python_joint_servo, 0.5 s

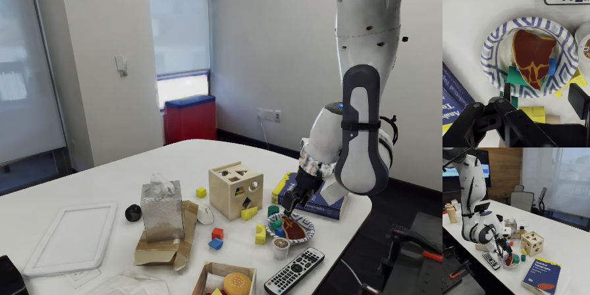R joints -4 41 -20 -143 -28 205 19, 469 -168 115, 32 -12 -94, 20 98 -6, 65. Camera 154 534 599, 60 -71 -36, -77 -64 -2
arm.servo_j([-0.077, 0.708, -0.349, -2.489, -0.482, 3.576, 0.338])
arm.gripper.move(0.065)

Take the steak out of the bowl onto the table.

arm.servo_j([-0.084, 0.795, -0.341, -2.430, -0.451, 3.623, 0.355])
arm.gripper.move(0.066)
